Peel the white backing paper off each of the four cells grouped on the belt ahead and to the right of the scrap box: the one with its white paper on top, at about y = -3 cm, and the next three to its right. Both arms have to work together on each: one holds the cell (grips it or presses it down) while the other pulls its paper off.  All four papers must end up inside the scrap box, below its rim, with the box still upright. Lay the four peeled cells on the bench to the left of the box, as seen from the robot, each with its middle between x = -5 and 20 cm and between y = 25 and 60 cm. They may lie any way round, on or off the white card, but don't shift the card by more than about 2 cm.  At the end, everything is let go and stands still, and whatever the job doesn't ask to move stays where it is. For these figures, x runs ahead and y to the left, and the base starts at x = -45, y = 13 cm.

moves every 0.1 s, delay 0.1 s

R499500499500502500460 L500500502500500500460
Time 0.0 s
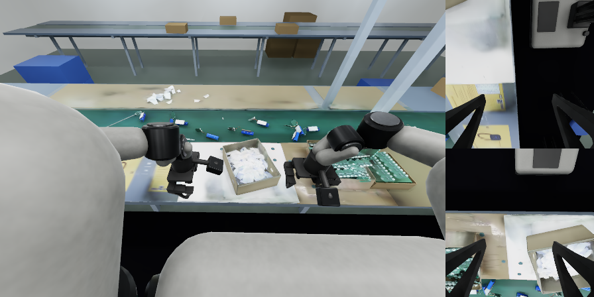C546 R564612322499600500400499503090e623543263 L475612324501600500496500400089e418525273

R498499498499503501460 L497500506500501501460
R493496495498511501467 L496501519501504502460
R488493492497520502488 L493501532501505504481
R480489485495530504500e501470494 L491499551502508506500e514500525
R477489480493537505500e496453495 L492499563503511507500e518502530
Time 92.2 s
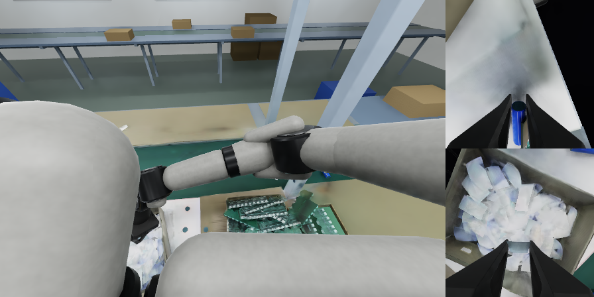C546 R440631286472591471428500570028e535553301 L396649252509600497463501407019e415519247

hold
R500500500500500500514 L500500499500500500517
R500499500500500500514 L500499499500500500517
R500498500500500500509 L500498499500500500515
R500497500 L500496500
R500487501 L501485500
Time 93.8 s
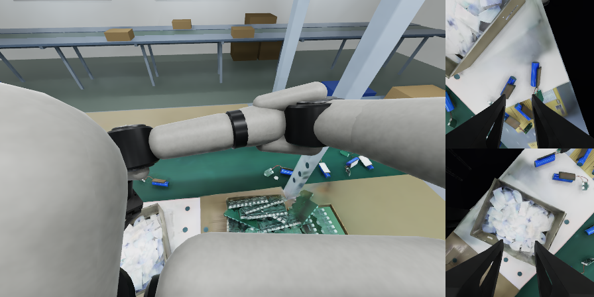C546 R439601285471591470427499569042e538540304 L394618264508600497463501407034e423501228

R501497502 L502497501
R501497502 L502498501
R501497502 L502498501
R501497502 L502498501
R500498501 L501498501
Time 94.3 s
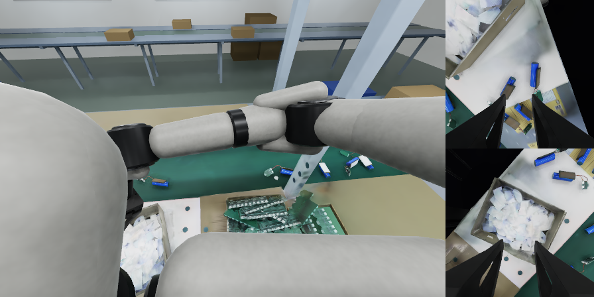C546 R440601285471591471428499569042e538540304 L395618264509600497463500407034e423501228

hold
hold
hold
hold
hold
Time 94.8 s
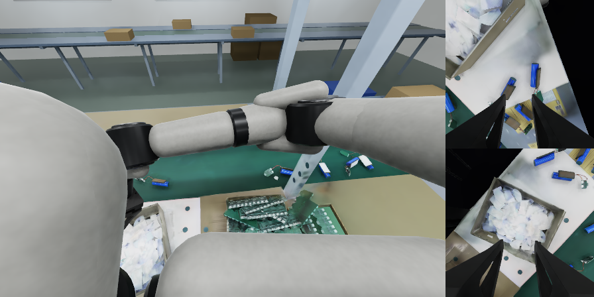C546 R440601285471591471428500569042e539540304 L395617264509600497463500407034e423501228

hold
hold
hold
hold
hold
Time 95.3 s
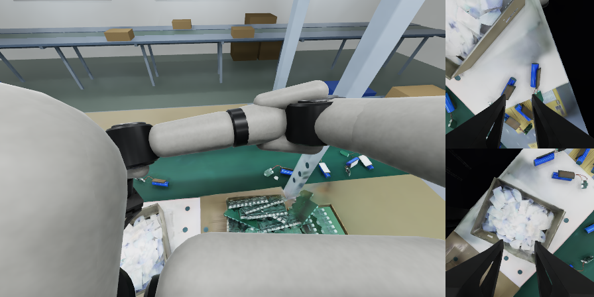C546 R440601285471591471428500569042e539540304 L395617264509600497463500407034e423501228

hold
hold
hold
hold
hold
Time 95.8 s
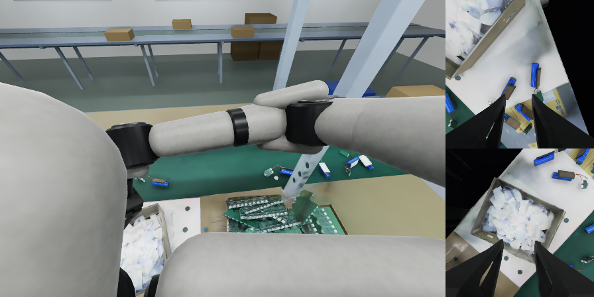C546 R440601285471591471428500569042e539540304 L395617264509600497463500407034e423501228

done
